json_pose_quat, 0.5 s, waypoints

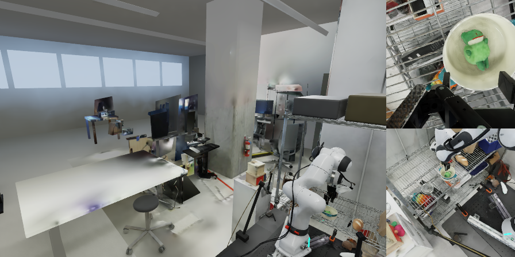R 644 21 78, 0 0 -100, -97 25 0, 61. Camera -1171 -425 1085, 59 77 -24, 79 -61 0
{"arm": {"position": [0.644, 0.021, 0.078], "rotation": [0.001, 0.612, -0.791, -0.001], "gripper": 0.061}}

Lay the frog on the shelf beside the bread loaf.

{"arm": {"position": [0.630, 0.014, 0.085], "rotation": [0.001, 0.644, -0.765, -0.002]}}
